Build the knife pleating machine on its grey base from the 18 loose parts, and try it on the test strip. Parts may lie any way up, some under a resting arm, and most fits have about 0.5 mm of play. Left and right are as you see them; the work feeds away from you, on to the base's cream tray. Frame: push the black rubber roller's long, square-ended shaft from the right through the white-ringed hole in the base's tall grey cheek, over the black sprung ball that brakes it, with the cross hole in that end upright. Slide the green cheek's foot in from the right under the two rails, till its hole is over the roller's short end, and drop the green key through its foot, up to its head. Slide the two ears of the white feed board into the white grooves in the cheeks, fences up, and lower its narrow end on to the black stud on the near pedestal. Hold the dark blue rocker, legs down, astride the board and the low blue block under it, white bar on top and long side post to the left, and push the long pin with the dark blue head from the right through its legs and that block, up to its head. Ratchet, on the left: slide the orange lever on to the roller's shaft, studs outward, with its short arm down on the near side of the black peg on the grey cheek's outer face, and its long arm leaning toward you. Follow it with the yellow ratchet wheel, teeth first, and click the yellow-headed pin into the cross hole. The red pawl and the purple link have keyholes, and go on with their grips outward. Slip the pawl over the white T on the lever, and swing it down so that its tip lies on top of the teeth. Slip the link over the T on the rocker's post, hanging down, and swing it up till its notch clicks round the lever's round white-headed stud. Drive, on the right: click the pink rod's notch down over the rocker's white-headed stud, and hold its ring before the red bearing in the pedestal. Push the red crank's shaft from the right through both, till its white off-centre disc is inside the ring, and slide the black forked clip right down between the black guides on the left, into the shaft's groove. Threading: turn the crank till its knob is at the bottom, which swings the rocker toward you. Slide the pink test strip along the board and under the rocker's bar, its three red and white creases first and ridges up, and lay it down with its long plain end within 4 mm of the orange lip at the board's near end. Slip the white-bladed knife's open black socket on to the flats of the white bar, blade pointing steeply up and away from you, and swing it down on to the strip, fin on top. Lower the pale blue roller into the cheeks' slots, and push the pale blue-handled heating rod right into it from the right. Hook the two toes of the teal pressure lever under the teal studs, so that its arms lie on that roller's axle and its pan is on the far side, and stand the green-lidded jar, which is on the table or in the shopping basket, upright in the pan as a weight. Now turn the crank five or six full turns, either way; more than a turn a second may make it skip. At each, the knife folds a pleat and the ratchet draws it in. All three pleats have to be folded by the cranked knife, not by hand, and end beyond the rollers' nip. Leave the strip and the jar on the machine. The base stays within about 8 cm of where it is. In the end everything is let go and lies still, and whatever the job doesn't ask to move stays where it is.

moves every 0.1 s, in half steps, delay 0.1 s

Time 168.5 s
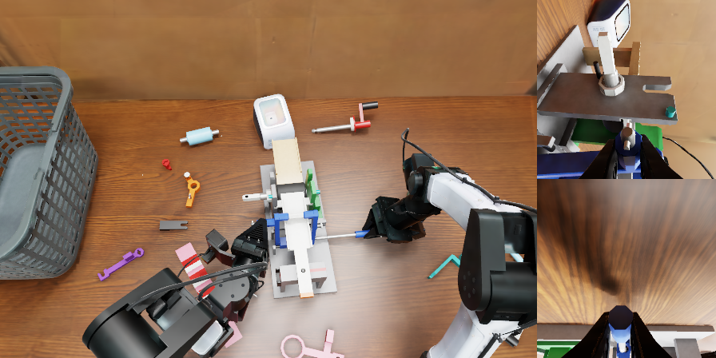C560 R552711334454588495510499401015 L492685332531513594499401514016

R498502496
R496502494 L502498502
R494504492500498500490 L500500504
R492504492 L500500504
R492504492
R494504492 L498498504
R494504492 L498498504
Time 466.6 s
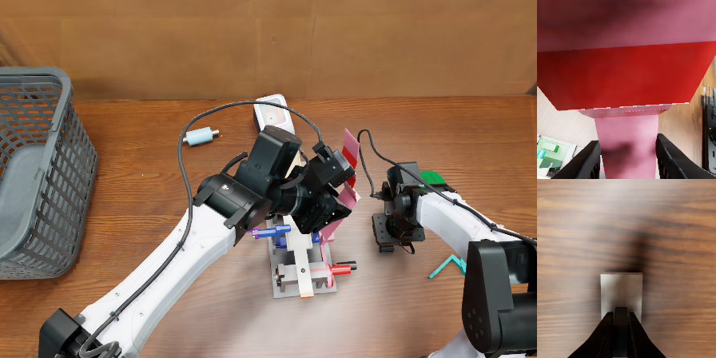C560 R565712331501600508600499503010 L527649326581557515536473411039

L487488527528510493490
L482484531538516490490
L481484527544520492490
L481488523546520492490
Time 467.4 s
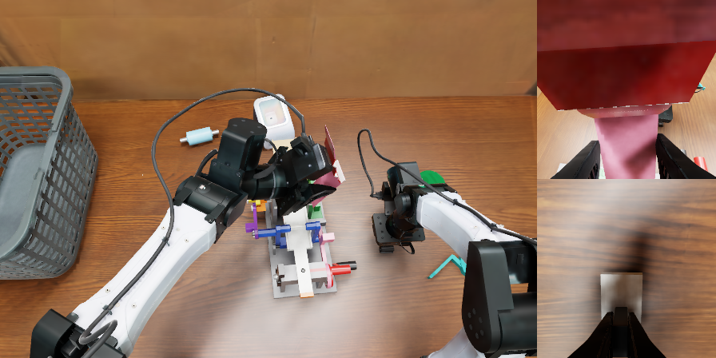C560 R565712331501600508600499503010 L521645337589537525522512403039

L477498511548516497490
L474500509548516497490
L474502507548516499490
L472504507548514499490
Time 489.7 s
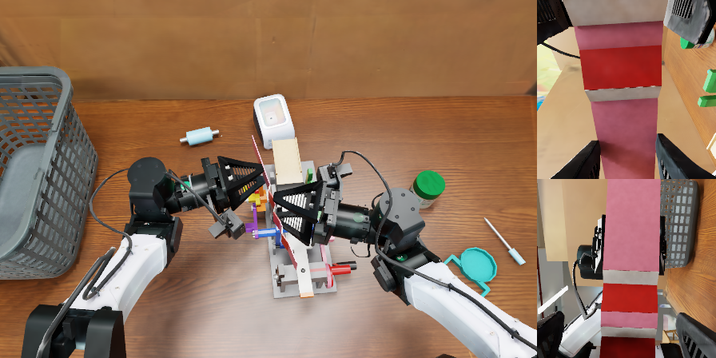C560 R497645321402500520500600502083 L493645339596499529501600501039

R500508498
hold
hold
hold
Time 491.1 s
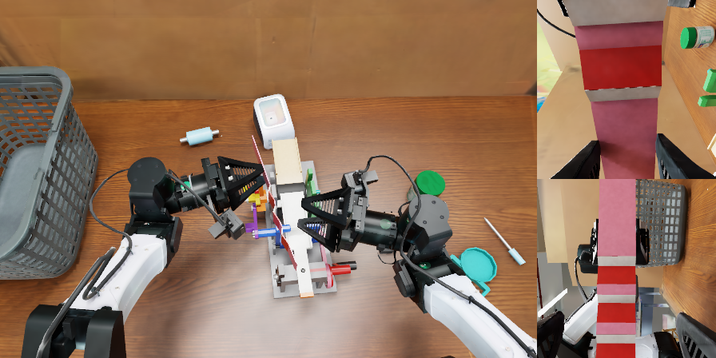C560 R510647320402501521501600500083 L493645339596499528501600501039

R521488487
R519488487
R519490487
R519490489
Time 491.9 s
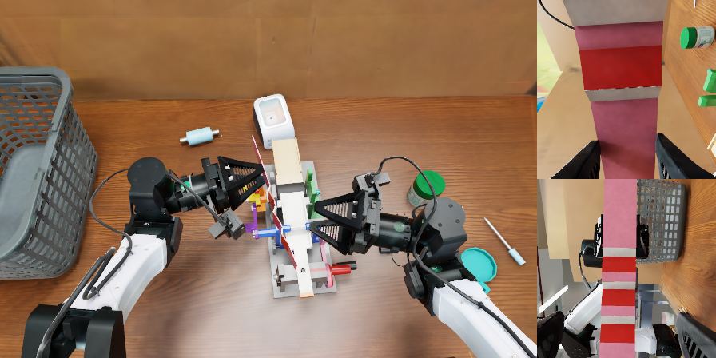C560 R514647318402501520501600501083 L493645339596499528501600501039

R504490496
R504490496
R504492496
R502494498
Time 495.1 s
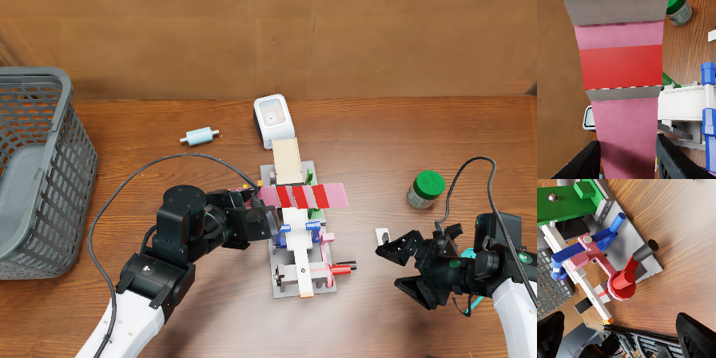C560 R552677305437572529553567449083 L492654330561544566532562429039

R507486514510494493500 L489456491475454485490
R507486514508496494500 L491460488475454485490
R505490510506496496500 L491462486475452485490
R502496506 L491462484475450485490
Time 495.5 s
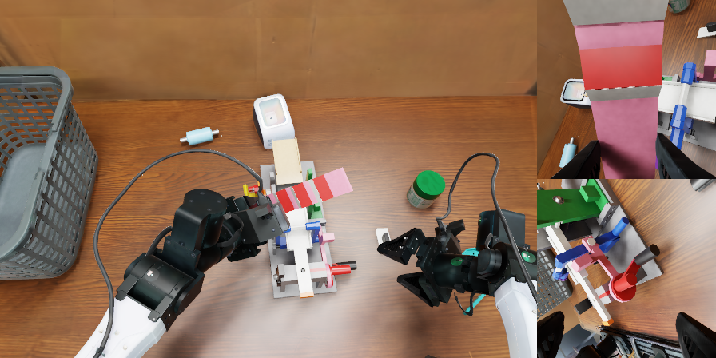C560 R553675306438572531556568452083 L492655325549558565545547424039

L491464482475450485490
L493468482475448485490
L497476482475448485490
L499482480473448485490
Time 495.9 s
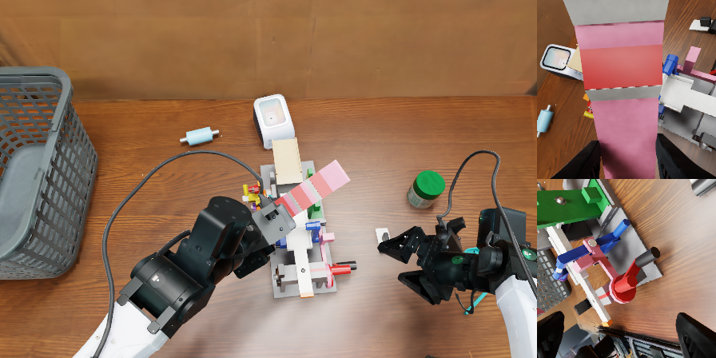C560 R553675307438572530556568453083 L492656317537571561559532426039

L501484480475448487490
L505484478475448485490
L509486477477448485490
L513488475477446485490
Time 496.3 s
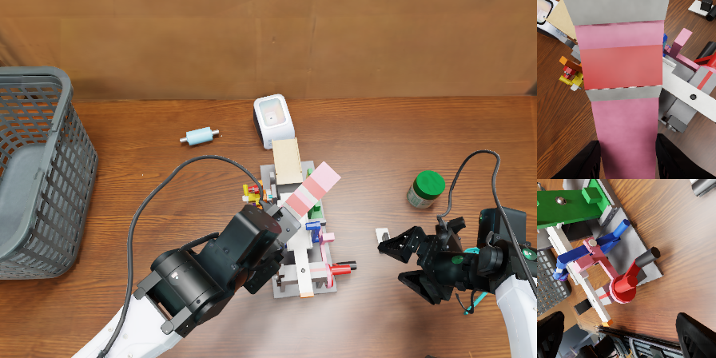C560 R553675307438572530556568453083 L492659310524582551574519435039

L517490473477446487490
L521492473477446487490
L525492473477446487490
L528494470477446487490
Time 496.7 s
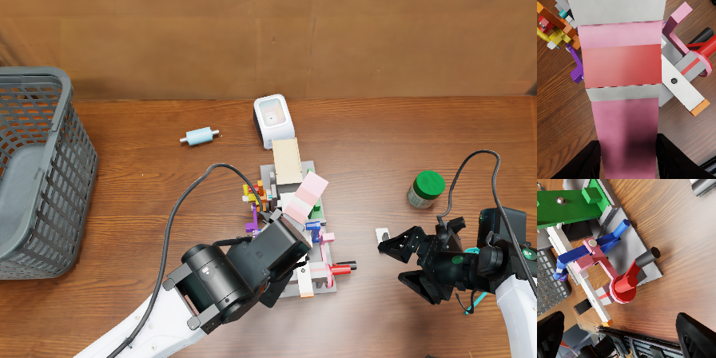C560 R553675307438572530556568453083 L494662302512591539586510450039

L534494466477448487490
L538496462475448487490
L546496455473448487490
L551496451471450490490
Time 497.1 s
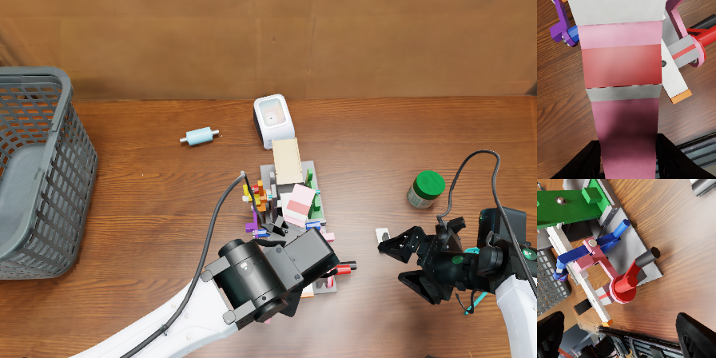C560 R553675307438572530556568453083 L498664294503596526595505470039

L559496447469450490490
L563496445469450490490
L567494440470452492490
L565494442470456492490
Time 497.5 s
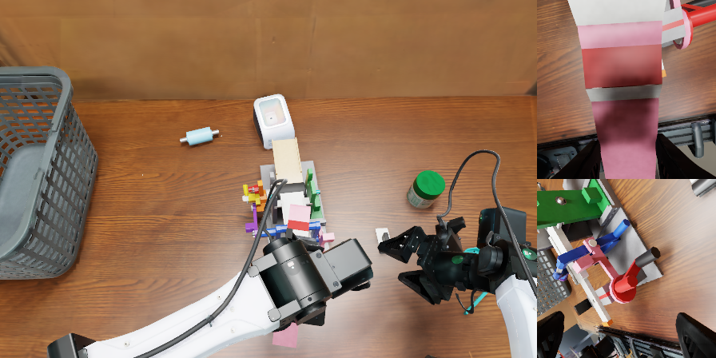C560 R553675307438572530556568453083 L506665285499600510599502490039

L558492453476464493490
L544504466482472493490
L537512476488478493490
L531516482492484494490
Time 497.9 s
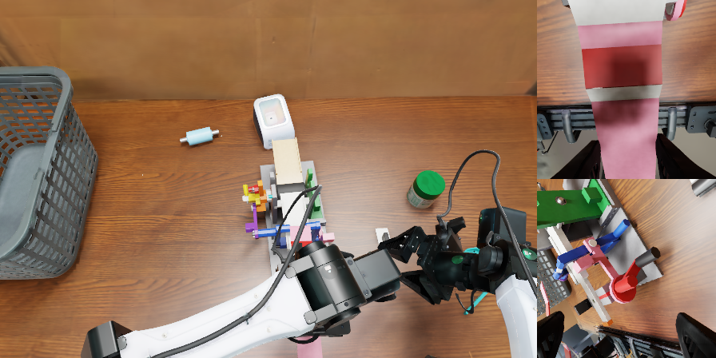C560 R553675307438572530556568453083 L512666279499600499600501504039

L523518485494488498490
L514522491496492500490
L506522496498494500490
L504522500
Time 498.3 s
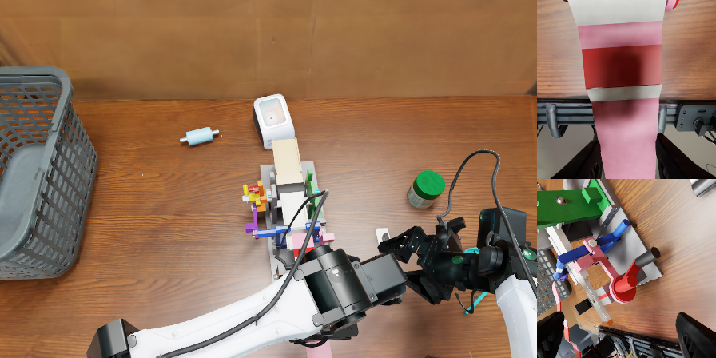C560 R553675307438572530556568453083 L515669278501600496600499508039

L502522500
L502520502
L500518502
L500510504
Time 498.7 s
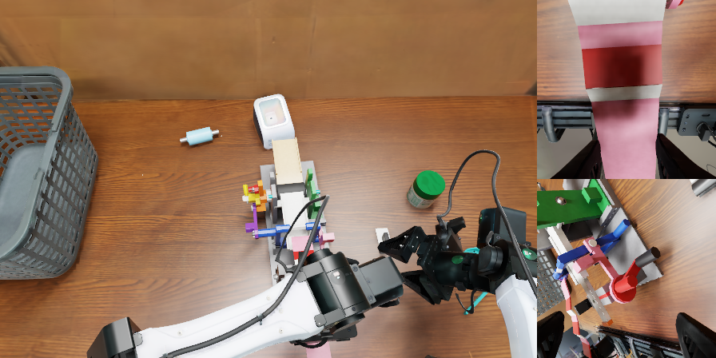C560 R553675307438572530556568453083 L515672278500600496600500508039

L500504504
hold
hold
hold
hold
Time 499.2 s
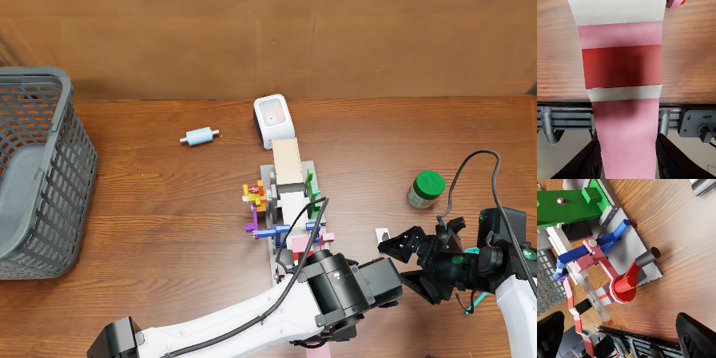C560 R553675307438572530556568453083 L515673278501600496600500508039

hold
hold
hold
hold
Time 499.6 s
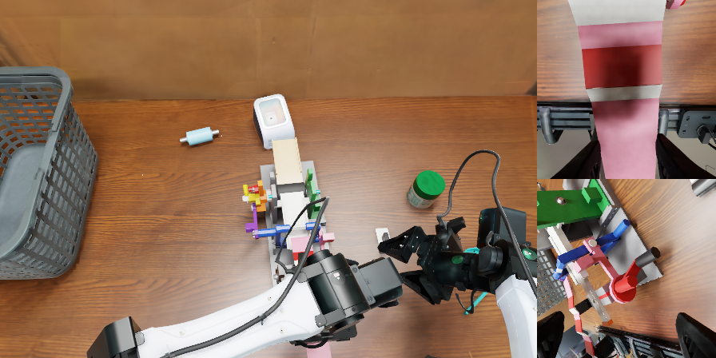C560 R553675307438572530556568453083 L515673278501600496600500509039

hold
L502510498502500500490
L502522498506500502490
L498526498508500502490
L498522500508500502490
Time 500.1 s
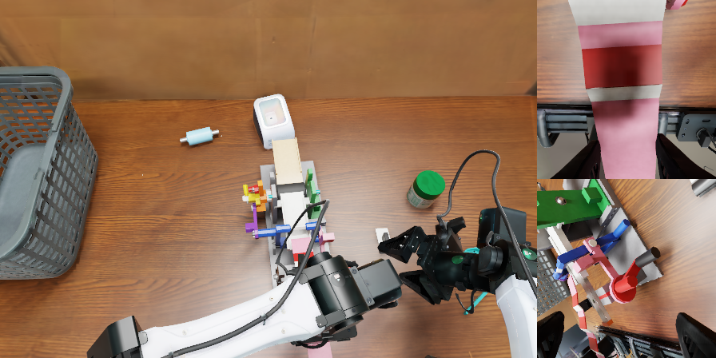C560 R553675307438572530556568453083 L516677277501600496600499510039

L496514502508500502490
L496508508508500502490
L497504512508502502490
L497504516508502502490
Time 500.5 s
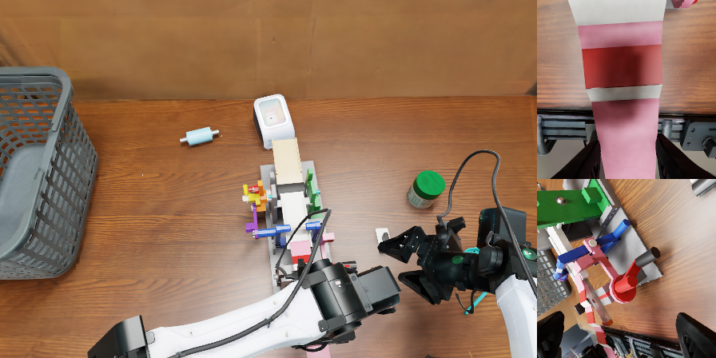C560 R553675307438572530556568453083 L516679278500600498599500510039

L495506518508502502490
L495506514506502502490
L495502510506502502490
L497500510
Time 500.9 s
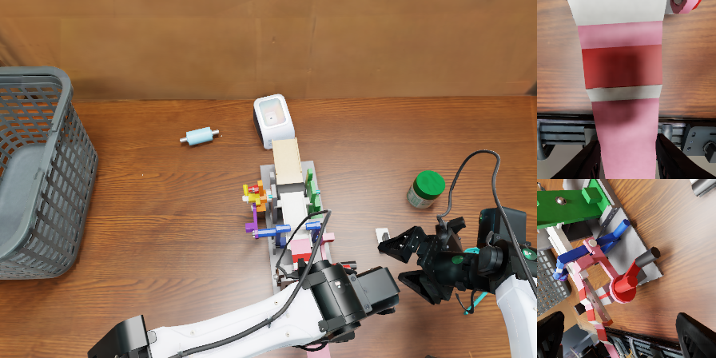C560 R553675307438572530556568453083 L516680278500600499599500510039

L497498510
L497498510
L496498508
L496498508
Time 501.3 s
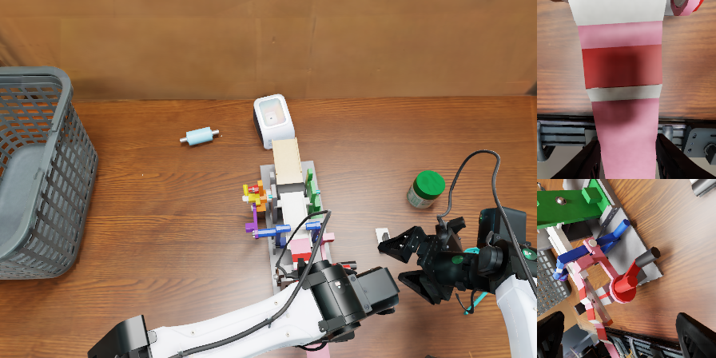C560 R553675307438572530556568453083 L515681279500600500599500510039

L498498506
L498498504
hold
hold
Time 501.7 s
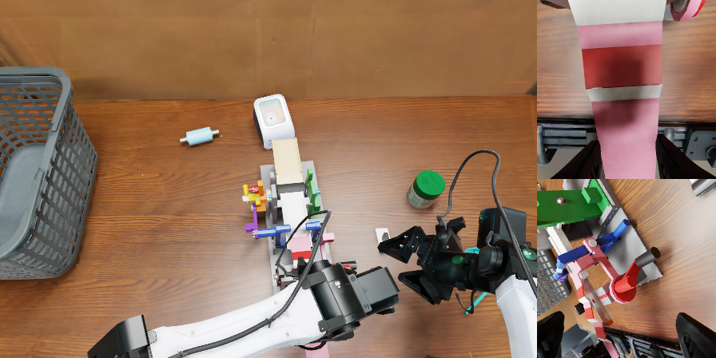C560 R553675307438572530556568453083 L515681279499600501600501509039

hold
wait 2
L498498508
L497498516
L497498522
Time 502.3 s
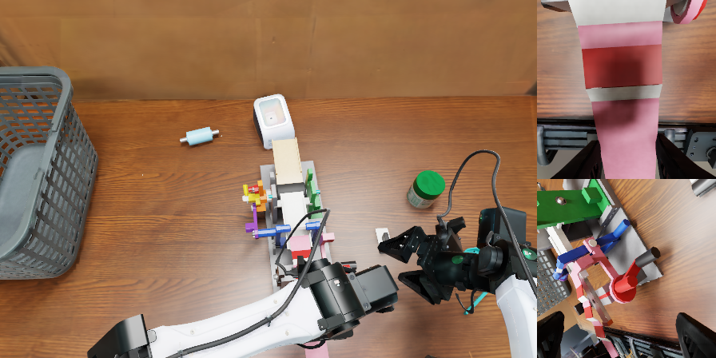C560 R553675307438572530556568453083 L515681281499600501600501510039

L499498524
L501498524
L505498526
L507498526498502500490
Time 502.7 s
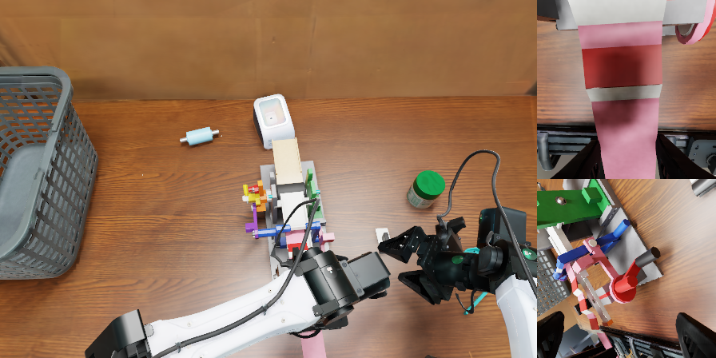C560 R553675307438572530556568453083 L513681285499600501599501510039

L509498528
L513502525
L513504521496502498490
L515504519
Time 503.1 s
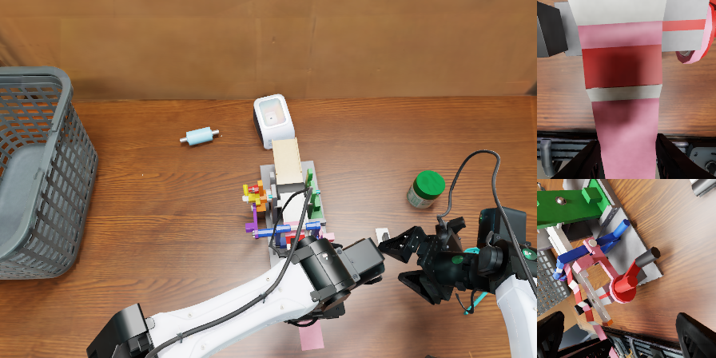C560 R553675307438572530556568453083 L512681289499600501599501510039

L515504517
L515504517494502498490
L515506515494502496490
L517504511494502496490
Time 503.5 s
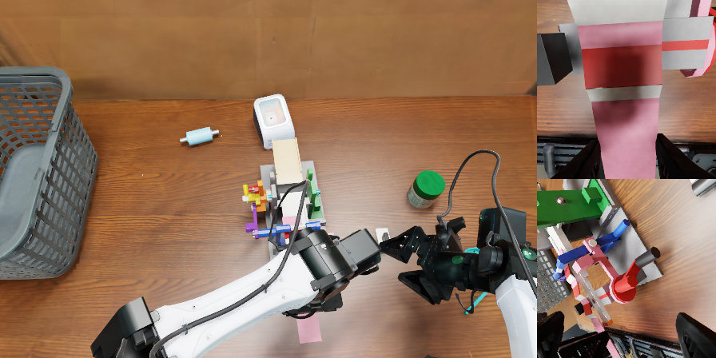C560 R553675307438572530556568453083 L512682292498600501599502510039

L518500503496502496490
L518500501
L518500499
L518500499
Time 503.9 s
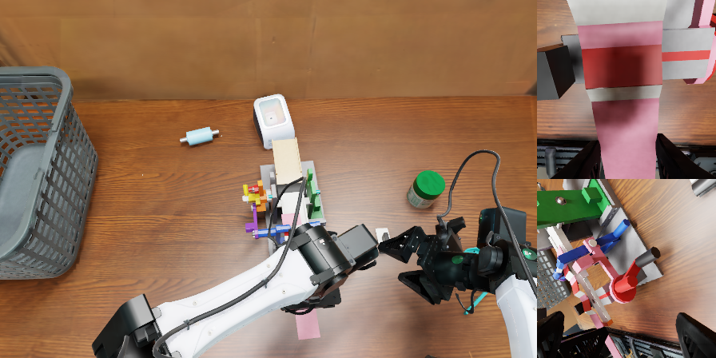C560 R553675307438572530556568453083 L511682292498600501599502510039

L518500499496502496490
L516500499
L512500497
L506500498
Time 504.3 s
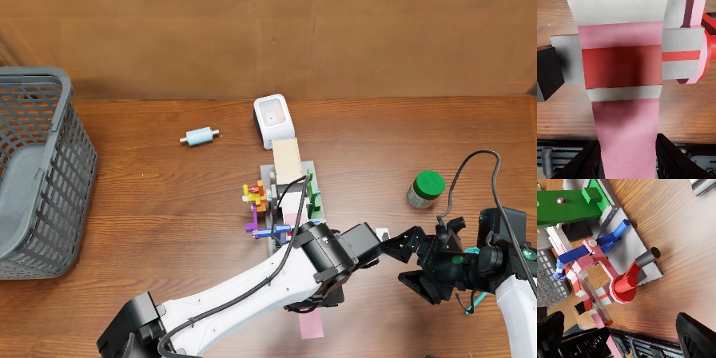C560 R553675307438572530556568453083 L513682293499600499600501509039

hold
hold
hold
L500502508498500500490
L501504516
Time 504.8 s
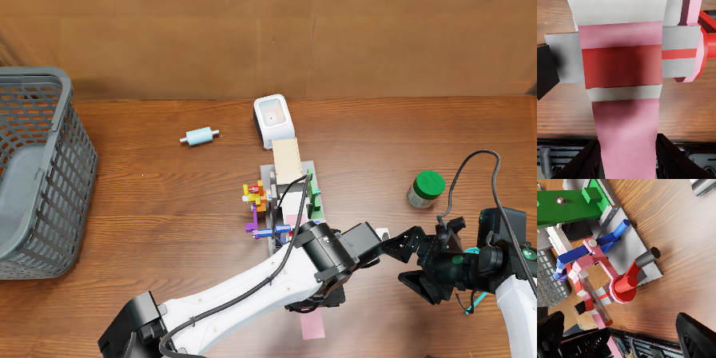C560 R553675307438572530556568453083 L514682292500600499600500509039

L497504520496500500490
L495502524
L493500524
L493500522
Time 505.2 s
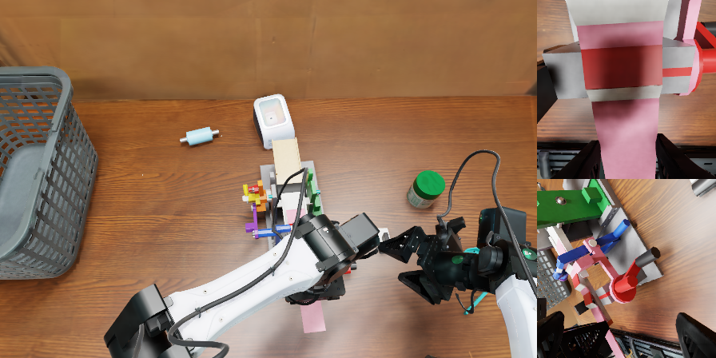C560 R553675307438572530556568453083 L514683296500600497600500510039

L493502522
L493502524
L493502516
L493500516
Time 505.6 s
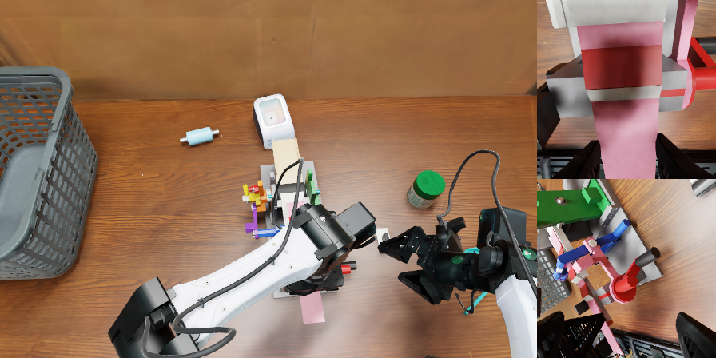C560 R553675307438572530556568453083 L514683300501600498600499509039

L493500516
L493500516
L491502515
L491502515
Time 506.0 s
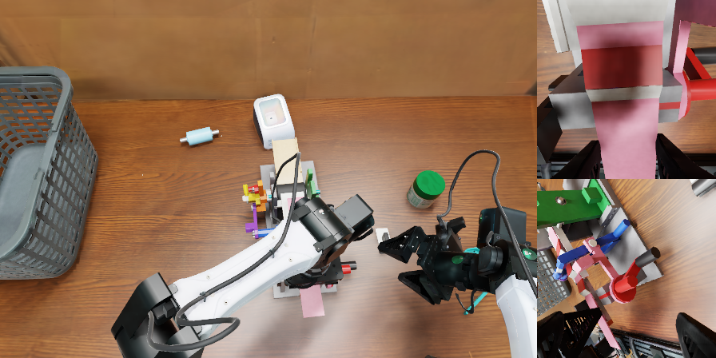C560 R553675307438572530556568453083 L514683302502600498600499509039

L491502515
L491502511
L490500505
L490500501
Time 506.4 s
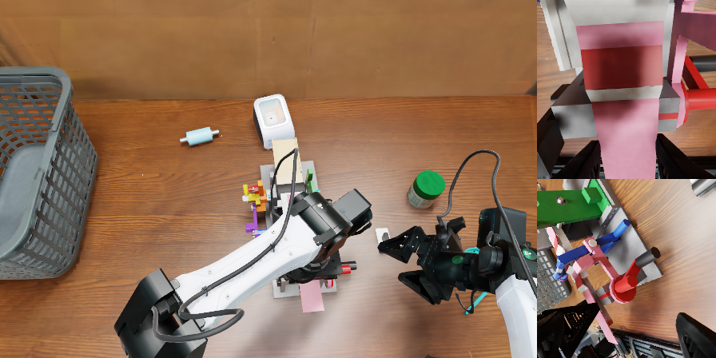C560 R553675307438572530556568453083 L514683304502600498600499509039

L492500500
L492500500
L492500500
L494500500
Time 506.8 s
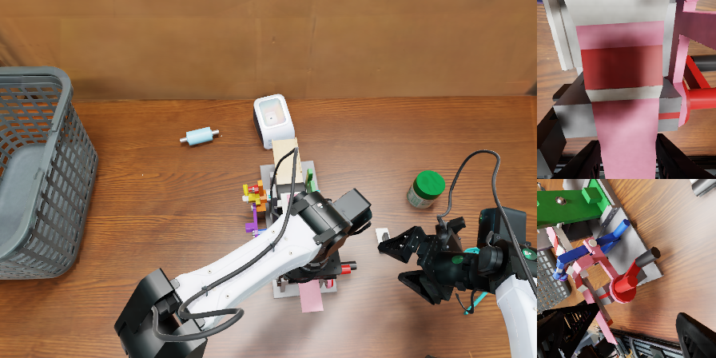C560 R553675307438572530556568453083 L514683304501600497600499509039

L496500500
hold
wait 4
L496500504
L495500510
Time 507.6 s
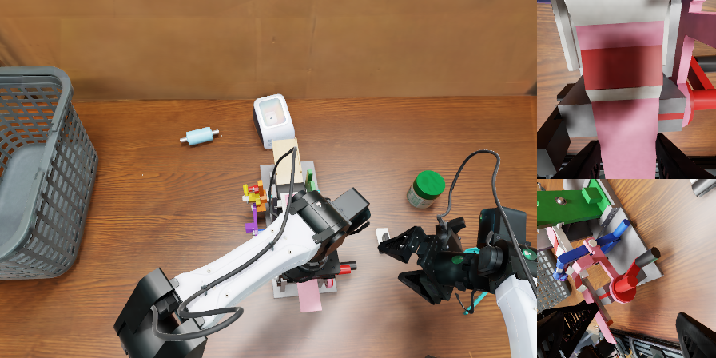C560 R553675307438572530556568453083 L513683304501600497600500509039

L495500512
L497500512
L499502512
L501500512
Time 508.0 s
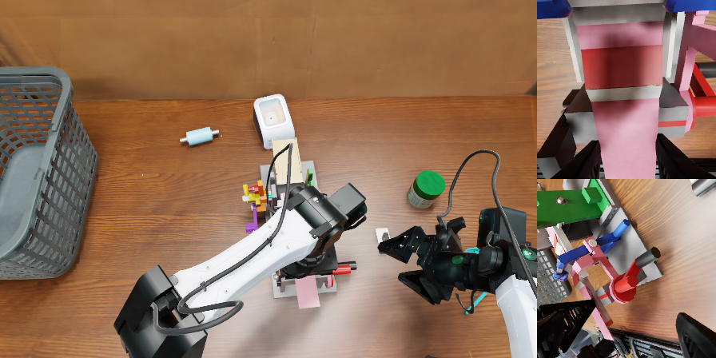C560 R553675307438572530556568453083 L512683306501600497600500510039

L500500508
hold
hold
hold
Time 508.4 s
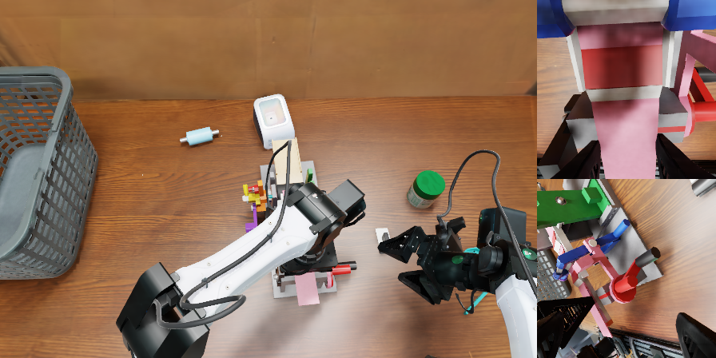C560 R553675307438572530556568453083 L512683307501600497600500509039

L500500506
L499500514
L497500518
L497500518
L499500512
